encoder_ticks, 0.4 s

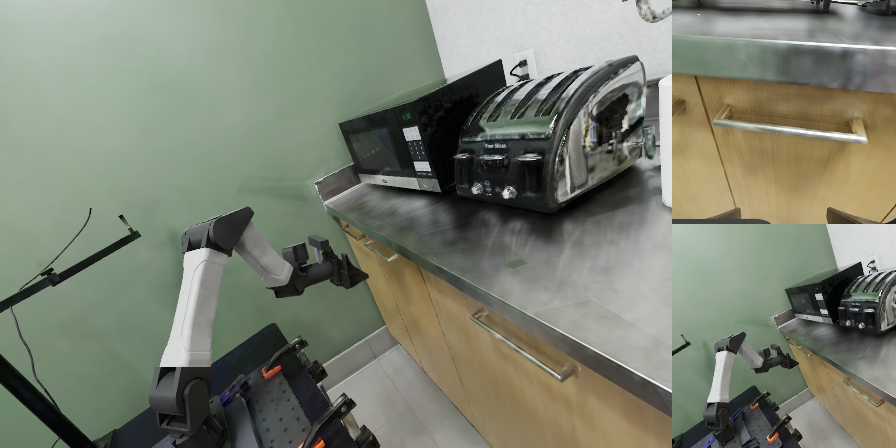R joints 39 141 67 53 39 12, 477 255 -113, 96 -4 -28, -3 -100 3, 74. Camera 168 -488 353, 36 87 -34, 79 -48 -38
2490,3649,2806,2652,2493,2186,74

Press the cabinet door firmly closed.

2492,3641,2799,2655,2487,2189,74
